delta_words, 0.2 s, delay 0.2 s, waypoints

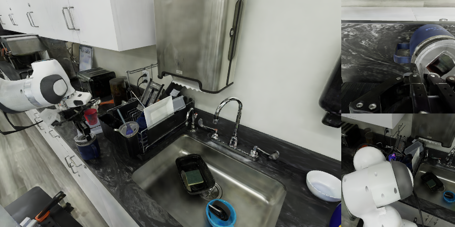R -382 467 592, 14 99 4, -73 8 68, 8. Camera 597, -1 51 86, 100 2 0

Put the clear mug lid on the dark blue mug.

R right 2 down 12 near 4 tipaway 5 tipleft 6 close 8
